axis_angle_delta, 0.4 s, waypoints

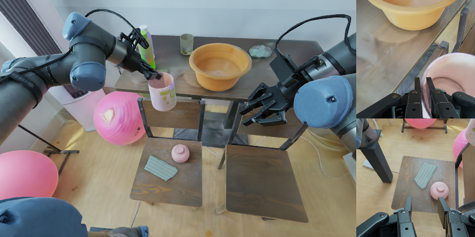R 380 -169 529, -7 64 -77, 100 9 -2, 35. L 601 134 501, 35 -54 -77, -84 -54 -1, 10. Camera 88 -4 914, 59 8 -81, 7 -100 -4

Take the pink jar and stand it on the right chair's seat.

right position: 0.0 0.0 0.0; rotation: -0.91 -0.35 0.24 0.1; gripper: 3.6
left position: -8.7 -14.9 -1.9; rotation: -0.02 -0.02 -1.00 14.1; gripper: 0.0
